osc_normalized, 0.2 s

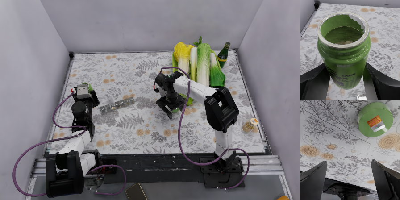R 259 -95 62, -1 -2 -100, 62 -78 1, 70. L 335 347 151, 99 14 -8, 14 -99 0, 49. Camera -188 20 950, 51 2 -86, -1 -100 -2

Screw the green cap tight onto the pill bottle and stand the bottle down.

[0.018, 0.002, 0.000, 0.002, 0.001, 0.302, -0.51, 0.000, 0.000, 0.000, 0.000, 0.000, 0.000, 0.86]
